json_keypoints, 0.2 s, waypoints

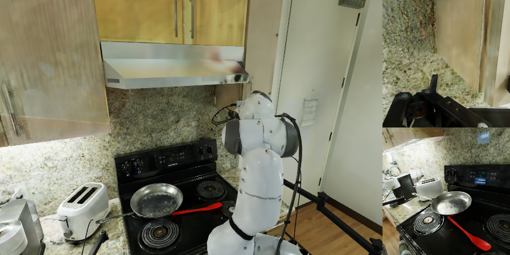R 704 -395 617, 97 -23 2, -23 -97 -2, 88. Camera -326 309 903, 89 -34 -31, -36 -93 0
{"arm": {"points": [586.9, -367.9, 614.0, 716.0, -342.7, 617.6, 691.2, -448.1, 615.6]}}

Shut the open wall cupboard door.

{"arm": {"points": [602.5, -370.7, 612.7, 731.6, -344.8, 612.8, 707.4, -450.2, 612.8]}}
